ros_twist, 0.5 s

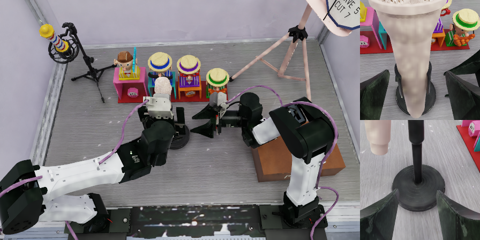R 299 -12 96, 10 99 -7, 99 -10 -3, 49. L 278 73 214, 98 -12 -18, -11 -99 6, 73. Camera -167 13 957, 49 3 -87, -2 -100 -4

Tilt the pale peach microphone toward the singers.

right_twist: {linear: {x: 0.008, y: 0.083, z: 0.002}, angular: {x: 0.03, y: -0.01, z: -0.03}}
right_gripper: {position: 0.050}
left_twist: {linear: {x: -0.062, y: 0.028, z: 0.048}, angular: {x: -0.02, y: 0.02, z: 0.08}}
left_gripper: {position: 0.074}
